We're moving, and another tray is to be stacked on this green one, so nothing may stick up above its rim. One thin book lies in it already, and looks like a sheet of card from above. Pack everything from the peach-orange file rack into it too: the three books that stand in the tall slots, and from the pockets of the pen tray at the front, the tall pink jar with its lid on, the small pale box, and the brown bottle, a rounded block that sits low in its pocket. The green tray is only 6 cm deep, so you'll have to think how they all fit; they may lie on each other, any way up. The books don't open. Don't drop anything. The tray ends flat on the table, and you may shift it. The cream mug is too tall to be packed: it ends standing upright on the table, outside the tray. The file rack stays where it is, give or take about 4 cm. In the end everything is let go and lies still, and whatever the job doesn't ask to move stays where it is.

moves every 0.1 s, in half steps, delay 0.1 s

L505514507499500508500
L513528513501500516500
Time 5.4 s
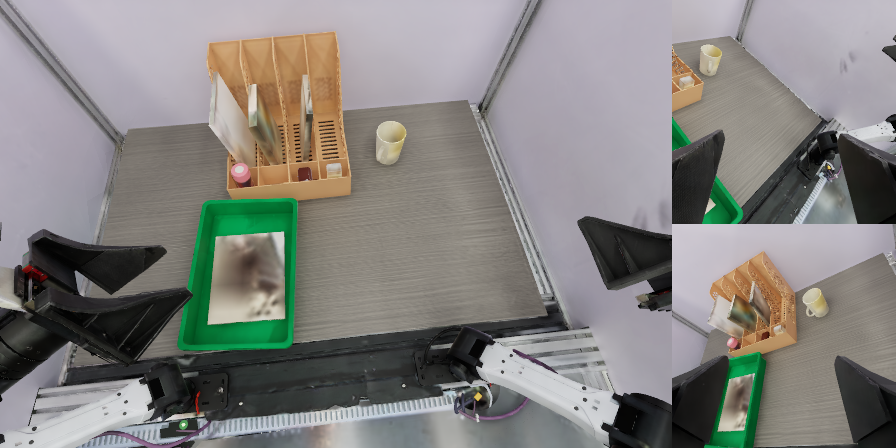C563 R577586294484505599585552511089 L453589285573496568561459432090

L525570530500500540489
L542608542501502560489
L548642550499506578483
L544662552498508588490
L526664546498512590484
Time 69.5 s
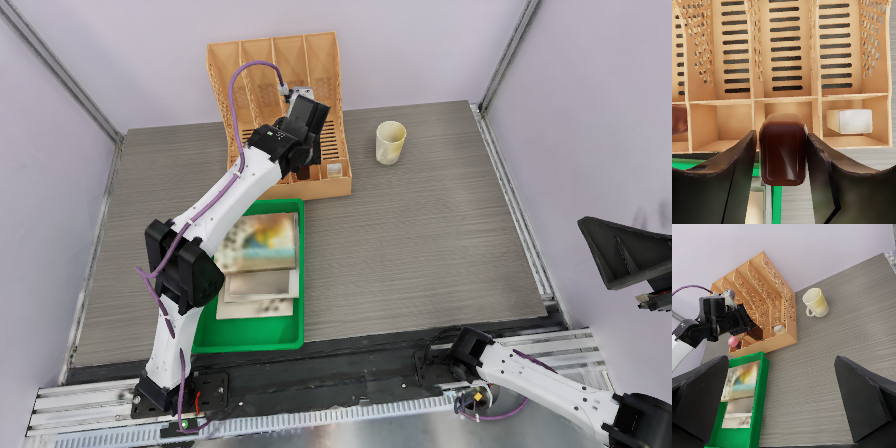C563 R577586294484505599585552511089 L475659380495567574600509498038

L446472365461566537490
L442496356454570538490
L439508346452572538490
L436510338453572536490
L437510330457574534490
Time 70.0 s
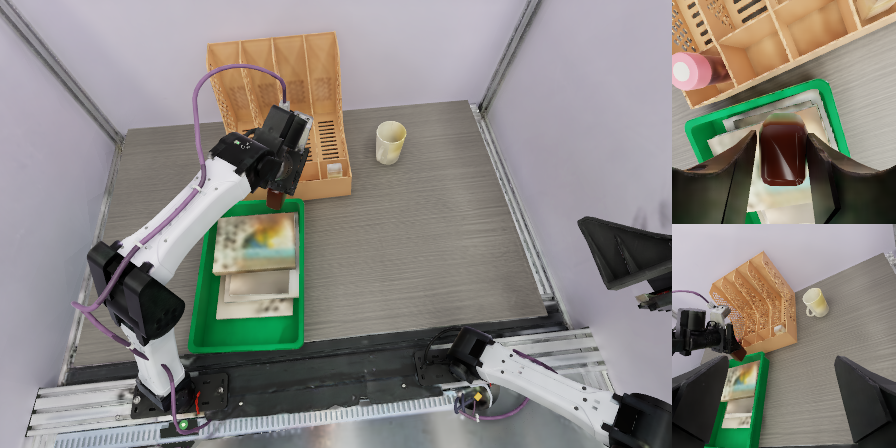C563 R577586294484505599585552511089 L466662357502584554589524461038

L437512326459574533490
L438522318461574531490
L440530316461574531490
L444536314461574529490
L444538318461572531490
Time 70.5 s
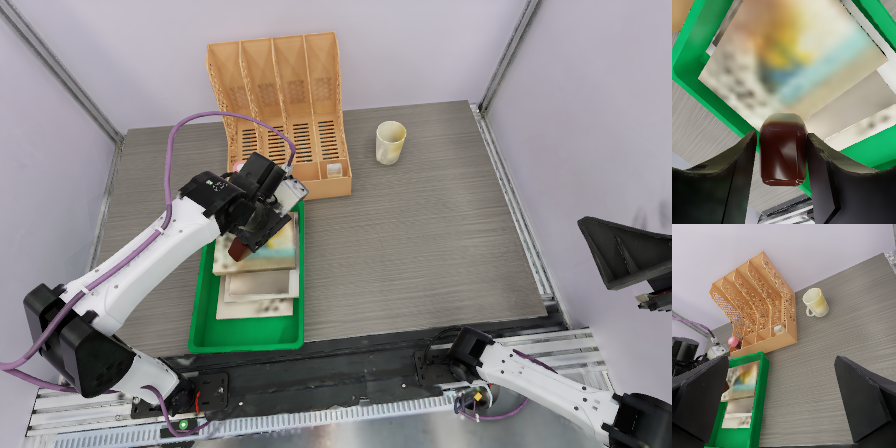C563 R577586294484505599585552511089 L453670325501595531560524424038

L447532331459570533490
L450526339457568536490
L458516356454564540490
L461510368452562544490
L463500394458548539490
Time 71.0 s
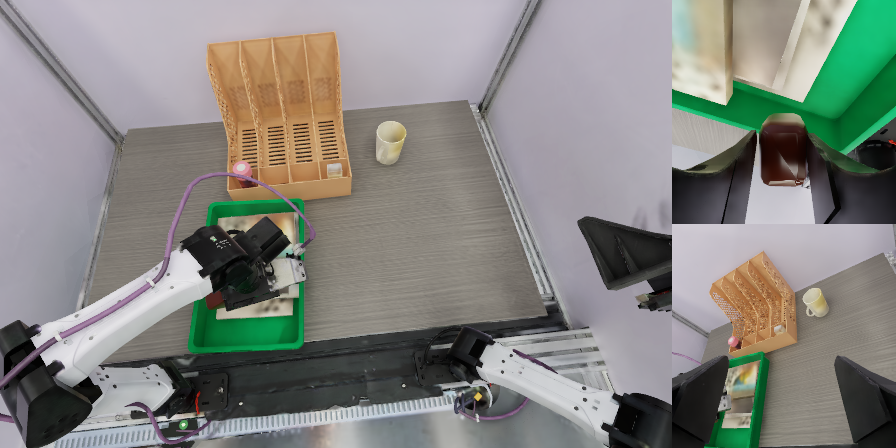C563 R577586294484505599585552511089 L447677298490599511520513403038

L465494417465536533490
L467494443474520526490
L469494459480510520490
L473494469484506517490
L474492474487504515490
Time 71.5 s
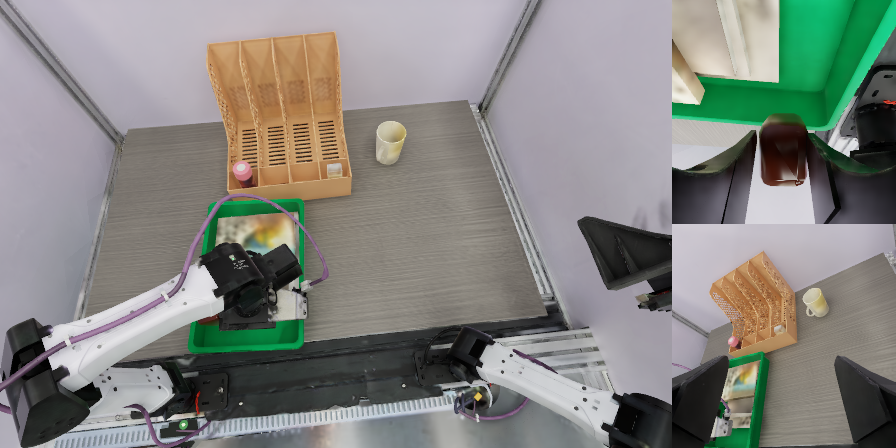C563 R577586294484505599585552511089 L446677291483598504506506400038

L476492474487504513490
L476492474487504513490
L478494476487504513490
L484494480489504511490
L487496487493502507490
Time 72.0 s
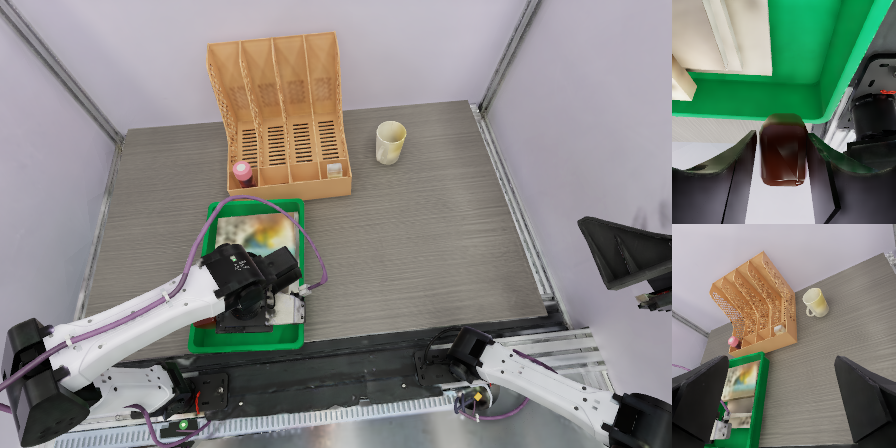C563 R577586294484505599585552511089 L444676289478598500504501400038

L493496493
L498496498
hold
hold
hold
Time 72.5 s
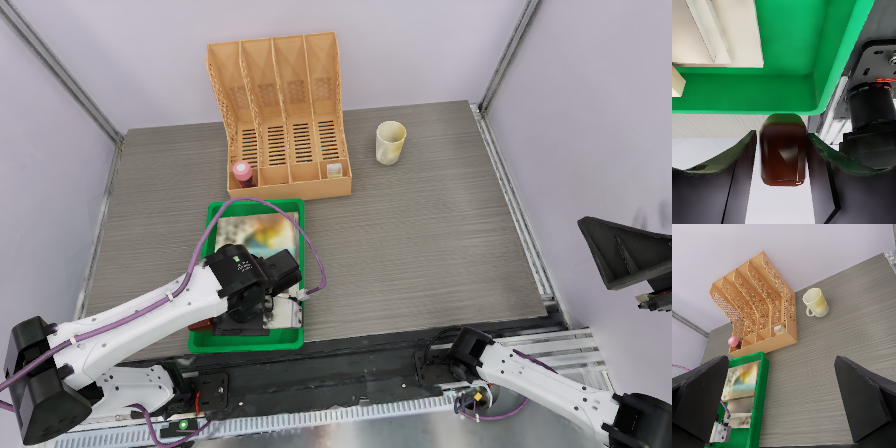C563 R577586294484505599585552511089 L443676288476597498503499400038

L504498502
L504500502
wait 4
L515510509505498492507
L528520519509498487500
L538544523512500483500
L542566524514500481500
L529584515509500489500
L519592510505500492500
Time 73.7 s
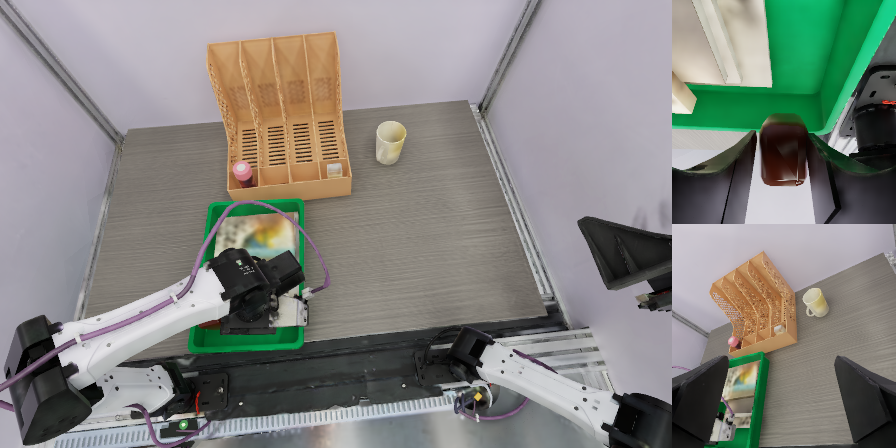C563 R577586294484505599585552511089 L446683290482598503502503400038

L508580505502498498500
L498570498498498502500
L504556500
L510550505500500496500
L519550510501500486500
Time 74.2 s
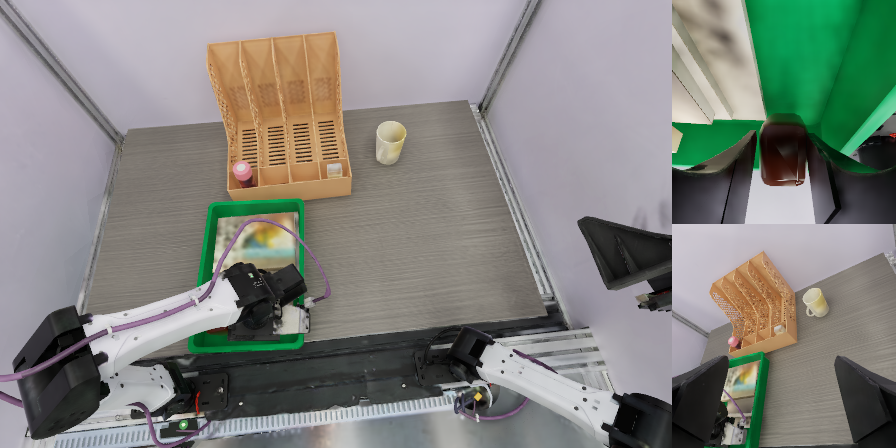C563 R577586294484505599585552511089 L446695289482598502502503400038

L523552510502502476500
L514550505500502476500
L504550502500502476500
L490534495497498486500
L481524488495496493500
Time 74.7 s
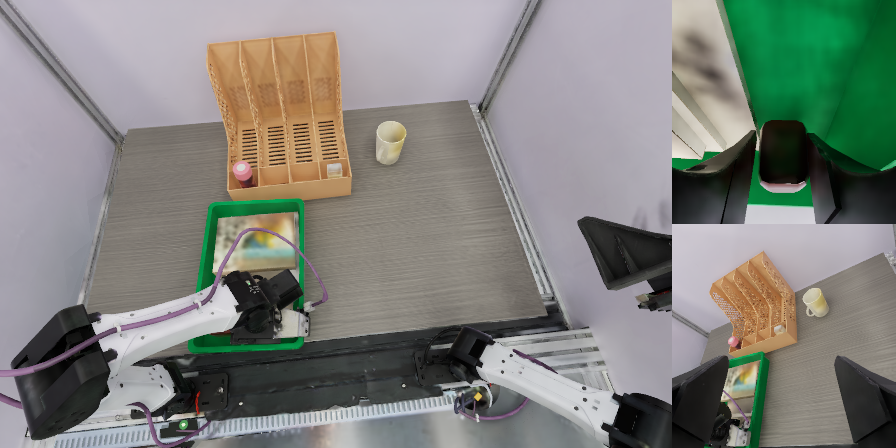C563 R577586294484505599585552511089 L445702288489599502501502400038

L487514491494498495514
L491512493494498497508
L494512495496498498506
L495510492
L495508492
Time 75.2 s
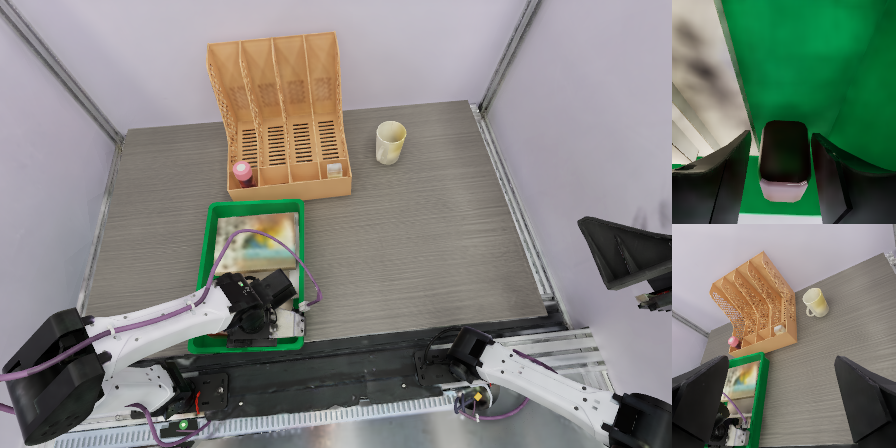C563 R577586294484505599585552511089 L444703288490599501503501400046

L495508493
L495508493
L495506493
L497504492
L497504492
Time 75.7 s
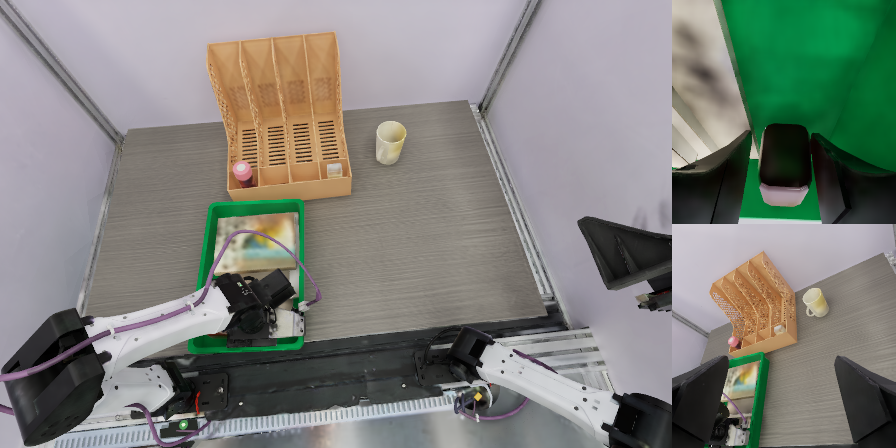C563 R577586294484505599585552511089 L444703288491600501503501400045

L497502492
L497502494
L497502494
L495502493
L497502494
L497502494
L497502494
L494502495
L494502495
L494500495
L496500496
L496500496
L496500496
L496500496
L496500496
L496500498
L496488496
L496474496
L496440496
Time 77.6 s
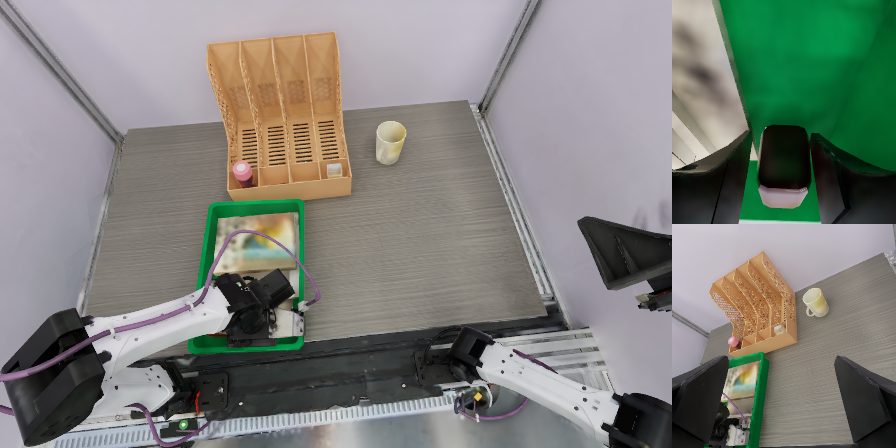C563 R577586294484505599585552511089 L443703287490599499503499400045

L498406498
L514384521509496491500
L530378547520490480500
L550402595537478463500
L561426630550466452500
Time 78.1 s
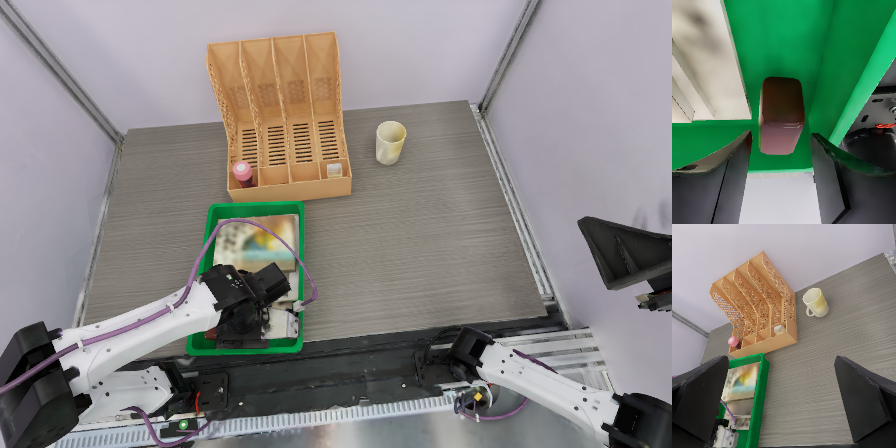C563 R577586294484505599585552511089 L443688287492600497506498400045

L572444661561456443500
L590446683570454436500
L609438700578448433500
L622428713583442429500
L629418720582434431500
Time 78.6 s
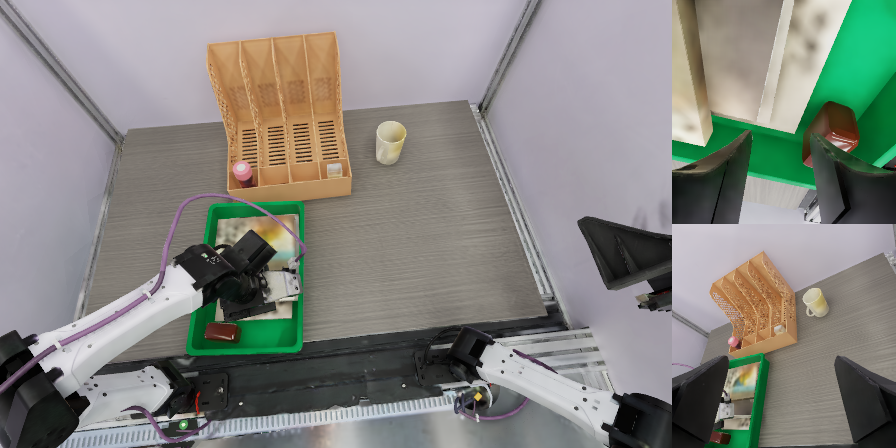C563 R577586294484505599585552511089 L450687304511598517529514405045

L631412724582428435500
L633404727580420439500
L632392728582416439500
L635384727580412439500
L635378721580408439500
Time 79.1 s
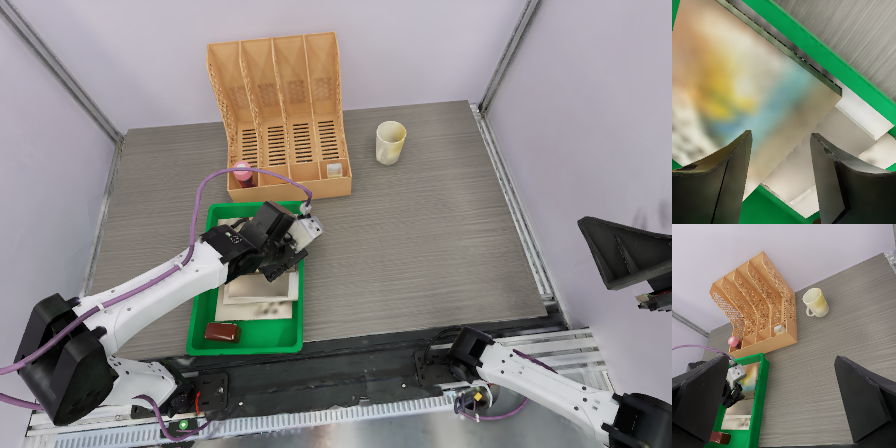C563 R577586294484505599585552511089 L470685334517584551567528431045

L629376718578406439500
L622374715576404438500
L608380712570406436500
L596384709566406436500
L574398705560414433500
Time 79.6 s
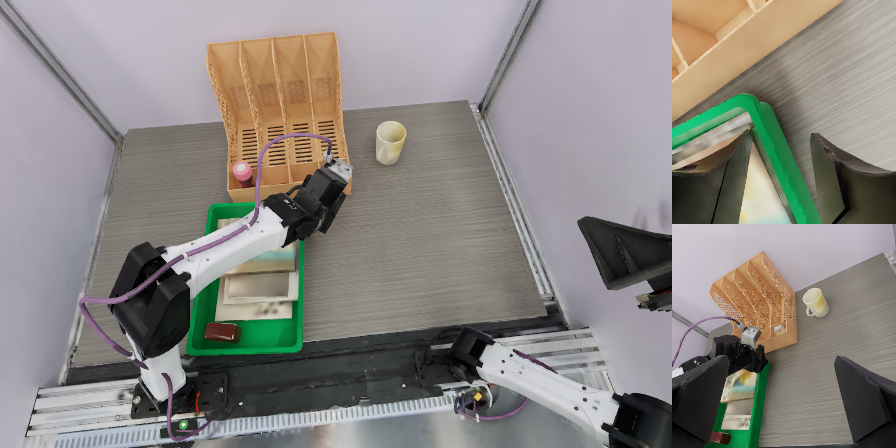C563 R577586294484505599585552511089 L492680365505567574593524473045

L557412700552420432500
L528424663543434442500
L504428637536442451500
L488426593531456463500
L488420567531466473500
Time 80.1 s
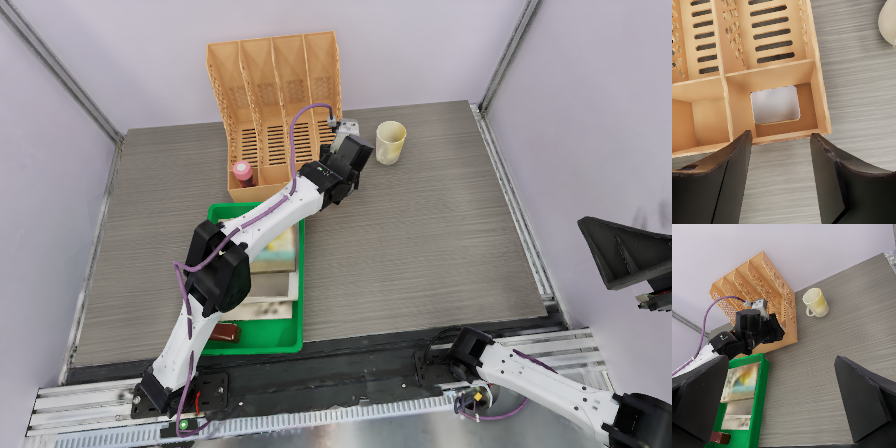C563 R577586294484505599584552511089 L500681384498560580600505499045

L483424555530472479500
L485424553530476481500
L487424553532478481500
L487424553532478483500
L489426551530480483500
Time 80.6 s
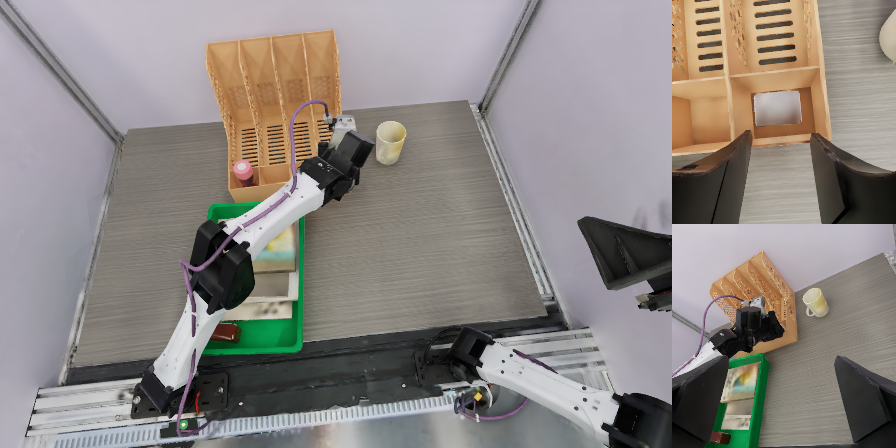C563 R577586294484505599584552511089 L499680385495560580600504503045

L496430544527484484500
L503448532521490488500
L509474517515496493500
L509490507506500497500
L510500501
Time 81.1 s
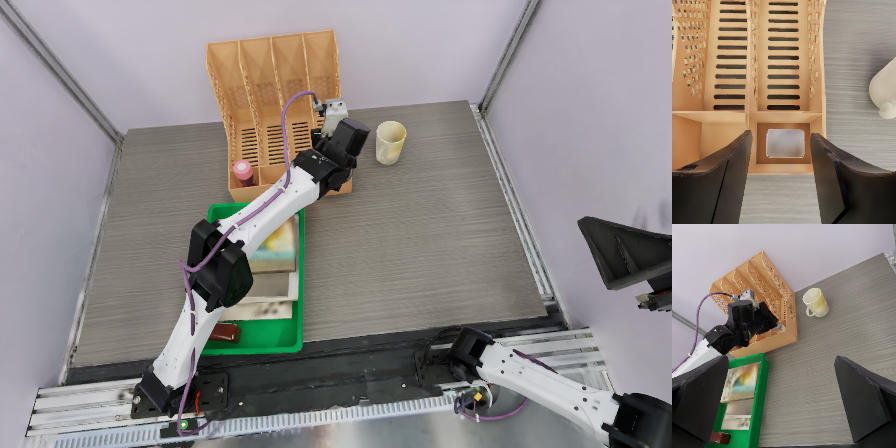C563 R577586294484505599584552511089 L497671392492549586599496512045

L508506497
L507508495
L507508495
L505508494
L502508496
L502508496
L502508496
L502506496
L500506498
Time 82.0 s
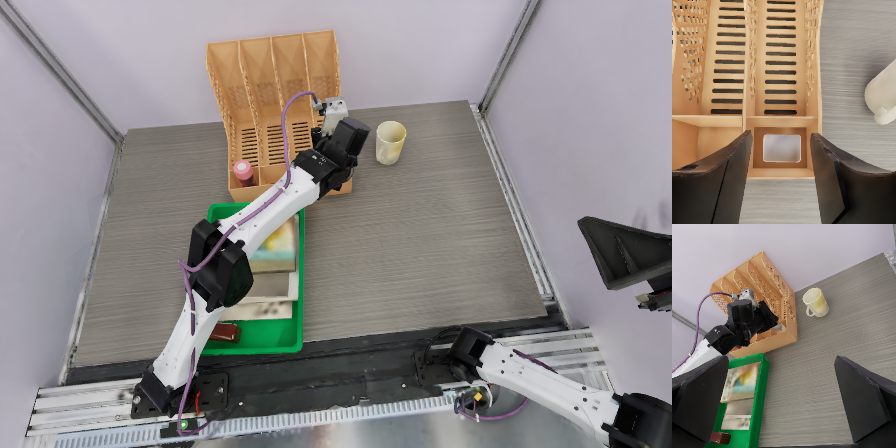C563 R577586294484505599584552511089 L498671392492549587599496512045

L500504498
L500502498
hold
hold
hold
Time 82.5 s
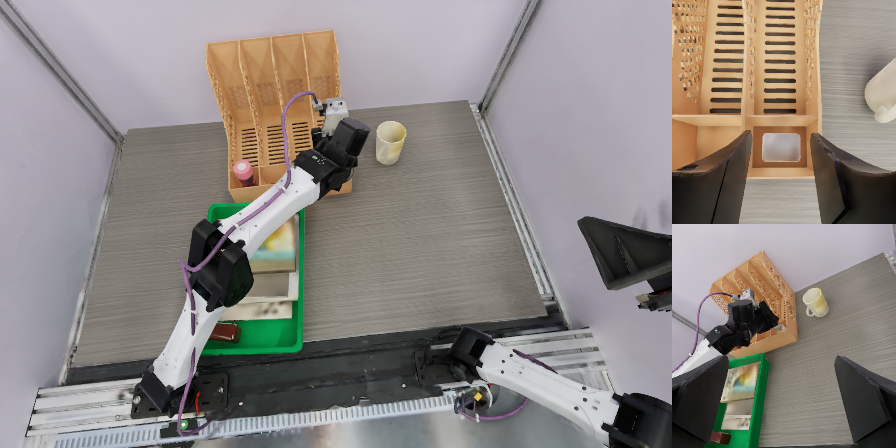C563 R577586294484505599584552511089 L498671392492550586599496511045

hold
hold
hold
hold
L503496506506500499506
L507494513510500499506
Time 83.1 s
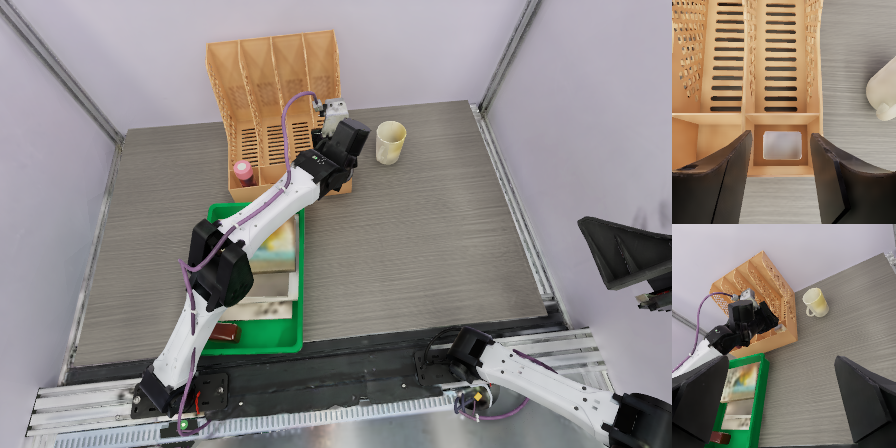C563 R577586294484505599584552511089 L498671392492550586599496511047

L507508517508500501500
L505526516506498503500
L499550510499498506500
L496562504495498510500
L494558501495498508500
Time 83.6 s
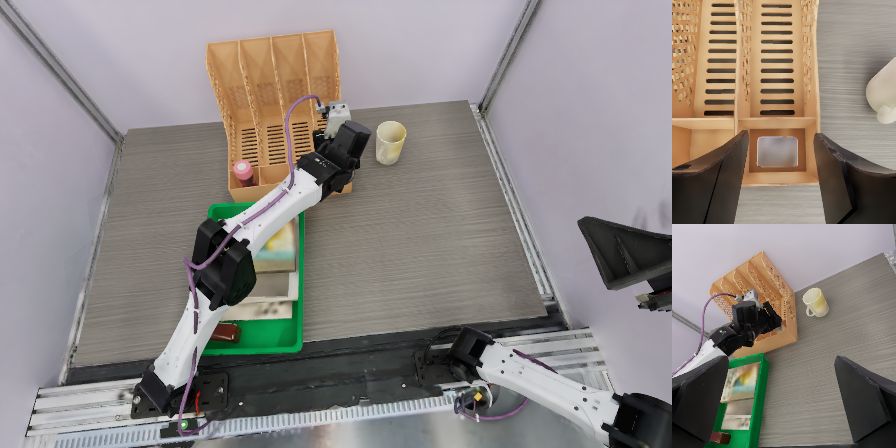C563 R577586294484505599584552511089 L499676393492550586599498510051

L494554499495498508500
L494544501497498506500
L496536502
L496520502
L496508504
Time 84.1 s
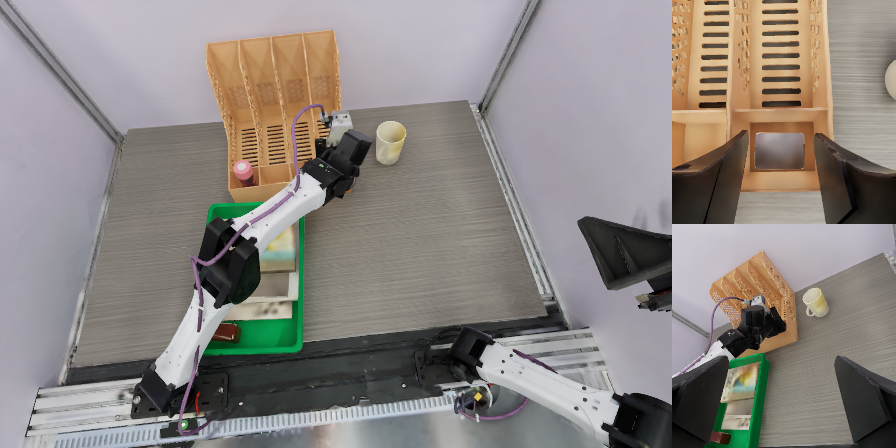C563 R577586294484505599584552511089 L498683393491553585600501510051

L498502504
L498502504
L498502504
L496502504
L498502504
L498502504
L496504502
L494506501
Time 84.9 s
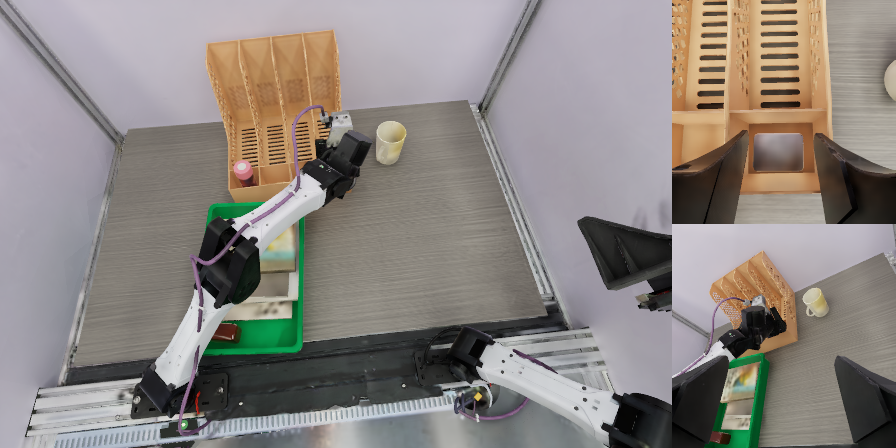C563 R577586294484505599584552511089 L499683393491552585600501510051

L494504499
hold
hold
hold
hold
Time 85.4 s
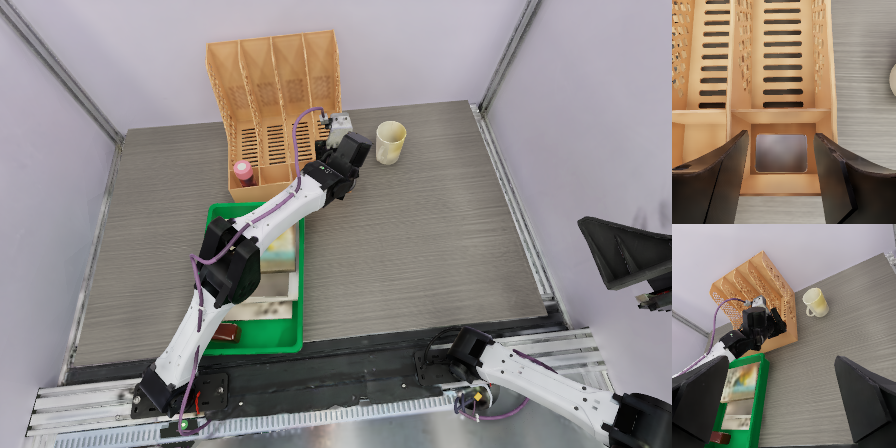C563 R577586294484505599584552511089 L498684393490552585599502511051

hold
L500498500500500500460
L500500498500500500460
L502498498500500500460
L500500498500500500464
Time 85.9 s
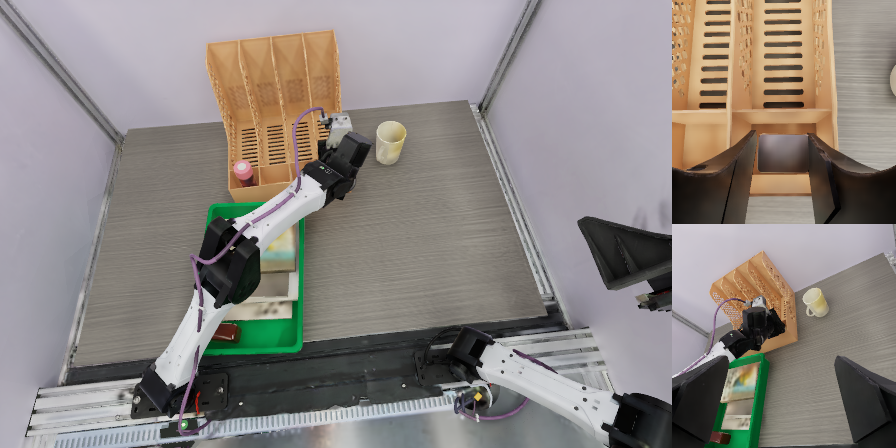C563 R577586294484505599584552511089 L498684393490551585599502511038

L500486500502500500464
L500474500502500500464
L500438498508500501490
L502404498512500501490
L505366492518500500490
L507332489526500498490
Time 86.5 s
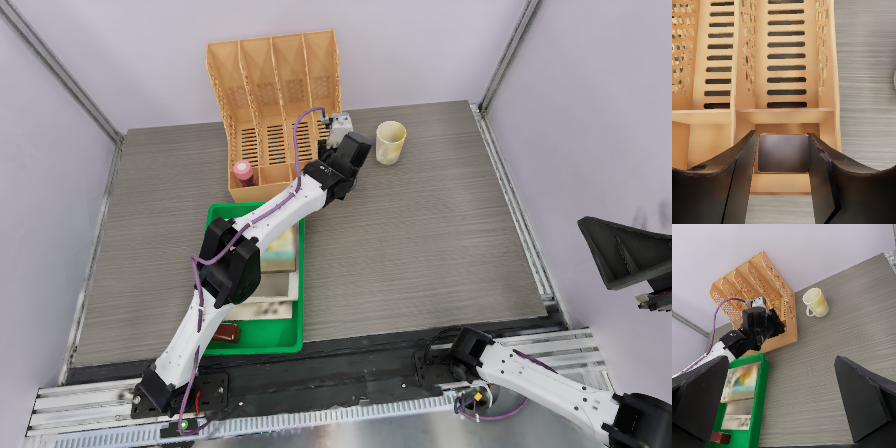C563 R577586294484505599584552511089 L498681393489550586599504511038

L504314482530500499490
L500298476534500497490
L488316455522512502490
L476344432507524509490
L460396402484538521490
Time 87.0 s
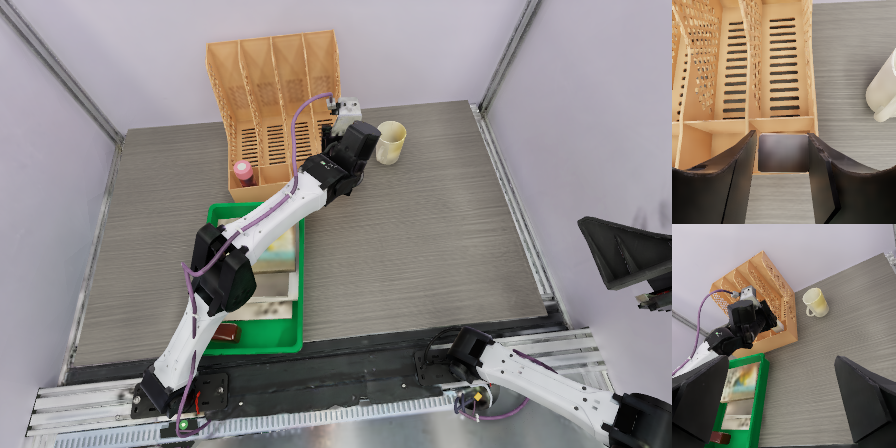C563 R577586294484505599584552511089 L498660386491542590599510505038

L462440386467550527490
L461478370455560534490
L460508356446564539490
L458522342442568543490
L457524332440570543490
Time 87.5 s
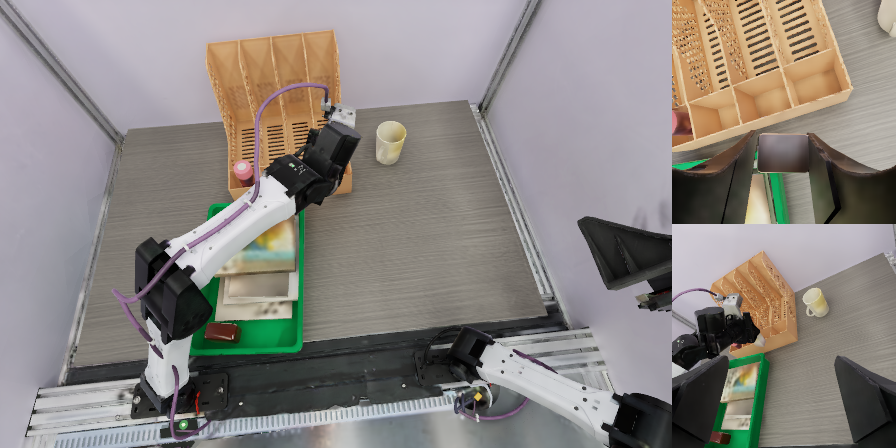C563 R577586294484505599584552511089 L490658367503561579593527475038

L452526319440570541490
L447528309440570539490
L441532302440570539490
L439534300440568539490
L441538304440568541490
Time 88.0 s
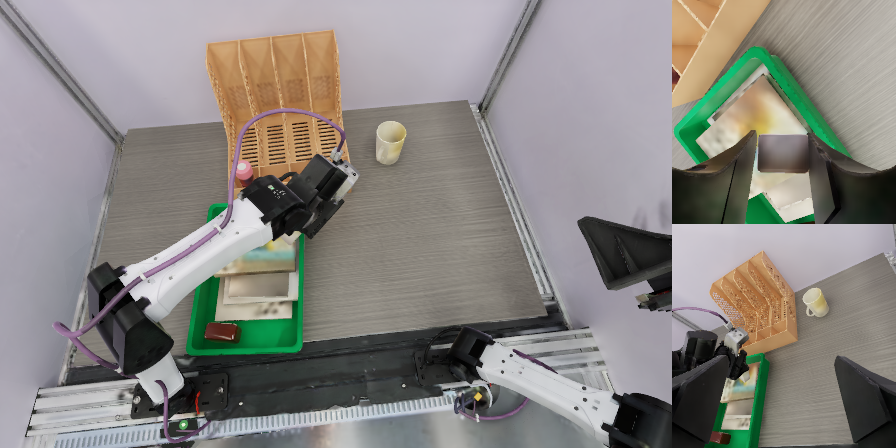C563 R577586294484505599584552511089 L481666336509586551566533432038

L441542308440566543490
L440544318440566543490
L437544324440564545490
L438540334440560545490
L438534340442558545490
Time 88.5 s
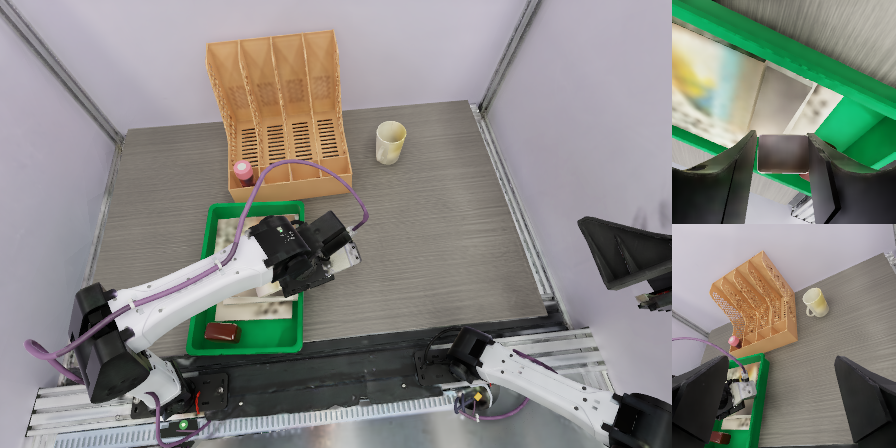C563 R577586294484505599584552511089 L473677305496598520525520405038

L447522369451546536490
L451514395459534531490
L460502432470518519490
L468496457479506512490
L471494467483502511490
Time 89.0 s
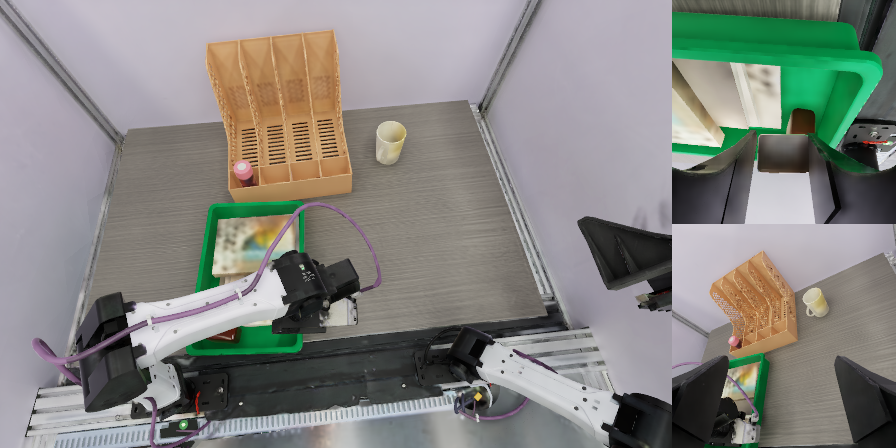C563 R577586294484505599584552511089 L470681290486599506501507400038

L474492472483500509490
L474490472485500509490
L474490472485500509490
L476490476487498509490
L480492480489498507490
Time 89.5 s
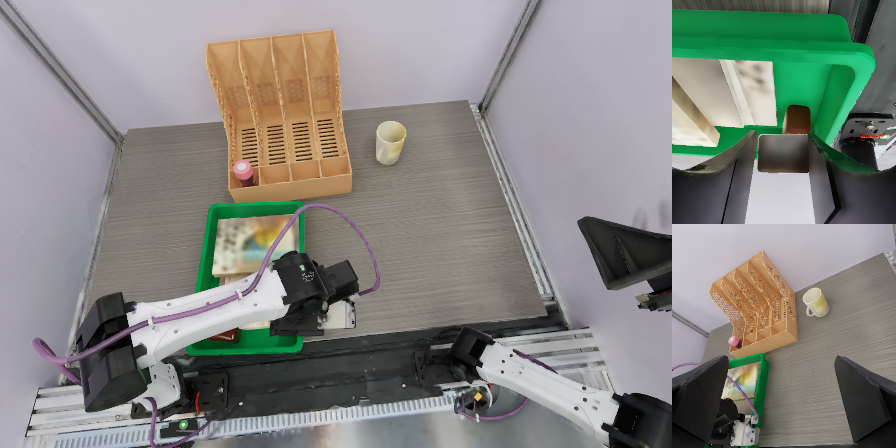C563 R577586294484505599584552511089 L468681288483599501501502400038

L487494489494500503490
L492496495
L498496500
L500496502
L502496504
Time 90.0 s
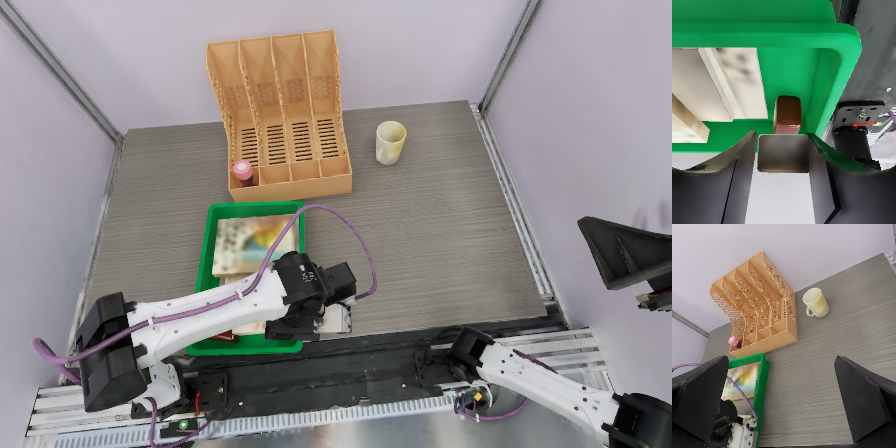C563 R577586294484505599584552511089 L466681286481598499501499400038

L502498504
L502498504
hold
hold
hold
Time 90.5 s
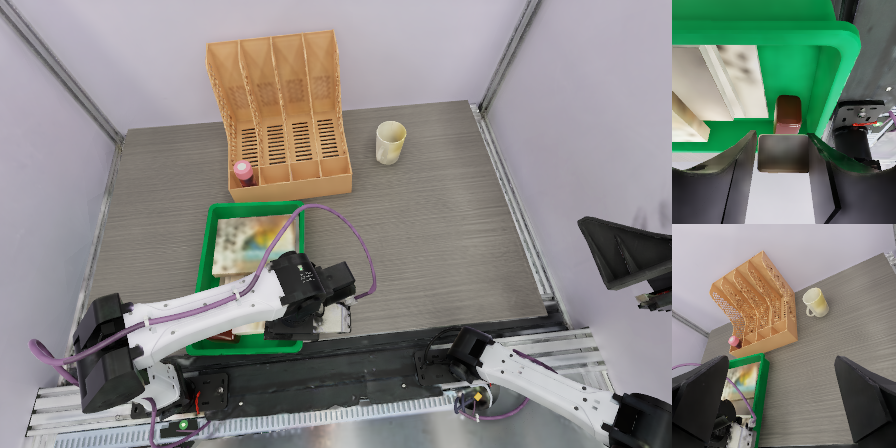C563 R577586294484505599584552511089 L466680287482598499501499400038

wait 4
L517512510505500492507
L533522515509498487500
L540548520510498483500
L544570522510498481500
L529586513507500489500
L517594508505500494500
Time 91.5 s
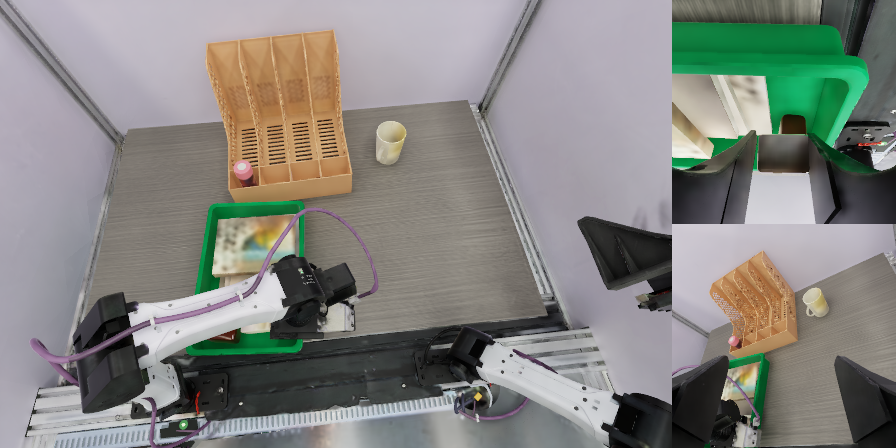C563 R577586294484505599584552511089 L470688288488599502501502400038

L508582503500500500500
L502570500498500504500
L514556503498500496500
L525550508501502488500
L533544511502502474500
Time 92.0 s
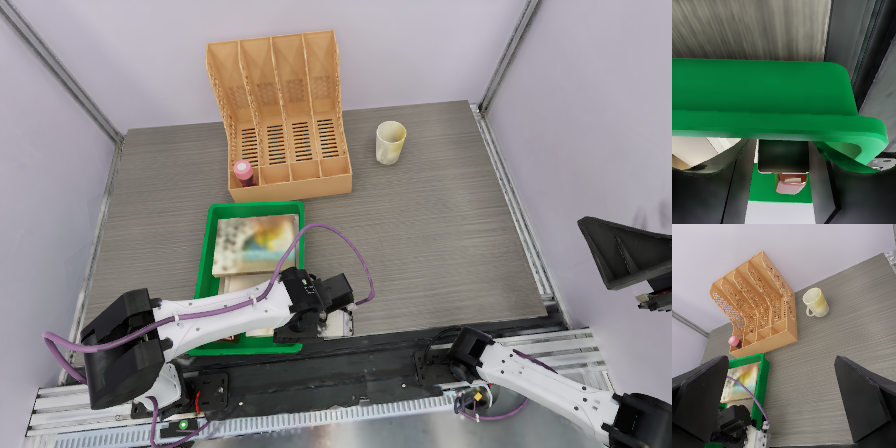C563 R577586294484505599584552511089 L469698288489599502501502400038

L539538509501504462500
L534534505500502456500
L532530499498502454500
L513524489495502469500
L494520481491500485500
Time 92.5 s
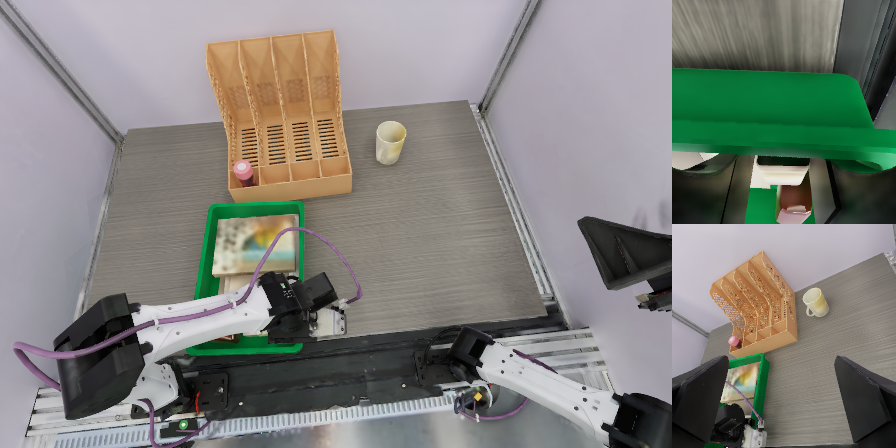C563 R577586294484505599584552511089 L467702289504600503501503400038

L497514484491500493514
L503510488492500495508
L511506491495500493506
L513508487494502495500
L513506489496502496500
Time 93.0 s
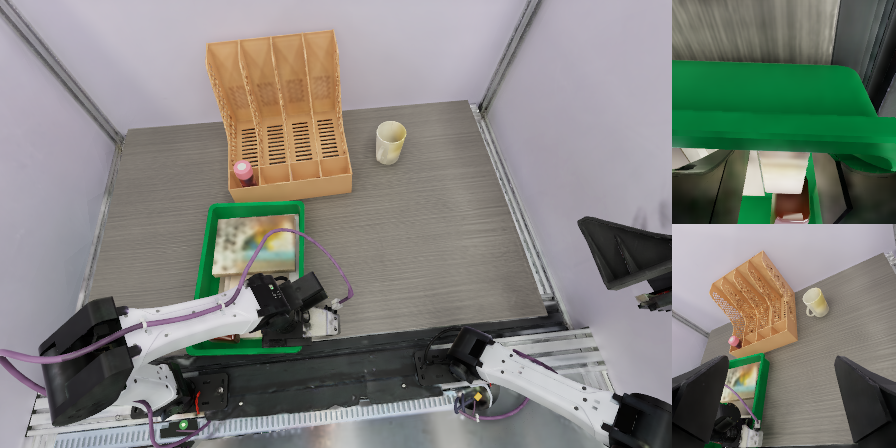C563 R577586294484505599584552511089 L465703288505600501503501400046

L513506489496502496500
L513506491496502496500
L511506491496502496500
L511506493
L511506493
L511504493
L510504495
L508504495
L508504495
L508504495
L507504495
